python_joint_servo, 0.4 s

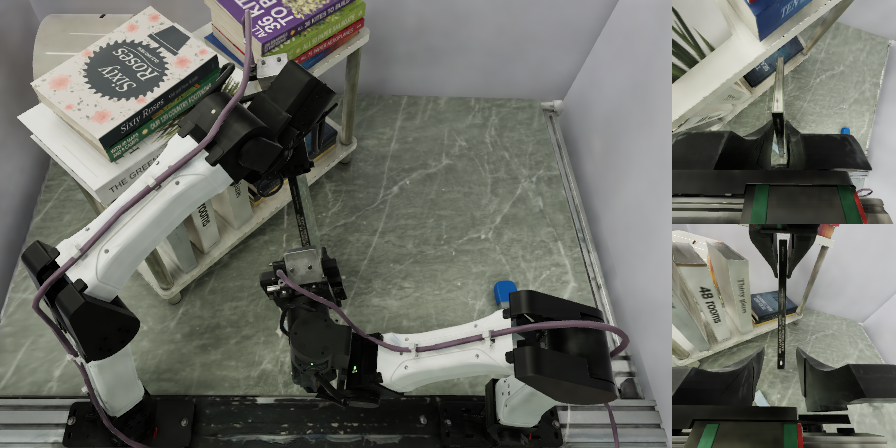R joints 85 91 46 47 77 -13, 201 22 226, 99 12 0, 12 -98 18, 48. L joints -46 102 118 -71 -29 -48, 323 49 304, 70 -5 -71, 12 -98 18, 14. Camera -180 6 957, 52 -4 -86, -1 -100 4
right.servo_j([1.477, 1.591, 0.804, 0.821, 1.343, -0.220])
right.gripper.move(0.048)
left.servo_j([-0.804, 1.775, 2.059, -1.238, -0.502, -0.836])
left.gripper.move(0.014)

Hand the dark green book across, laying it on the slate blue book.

right.servo_j([1.382, 1.605, 0.807, 0.745, 1.216, -0.113])
left.gripper.move(0.000)
